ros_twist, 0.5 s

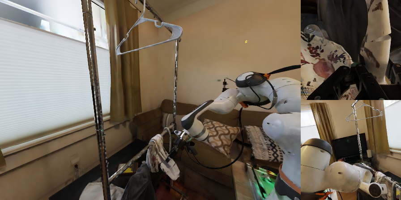R 505 -6 289, 37 66 -65, -40 75 53, 34. Camera 265 509 801, 59 -79 -18, -80 -59 0

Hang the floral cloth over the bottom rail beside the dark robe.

twist: {linear: {x: -0.001, y: 0.000, z: 0.001}, angular: {x: 0.00, y: 0.00, z: 0.00}}
gripper: {position: 0.000}
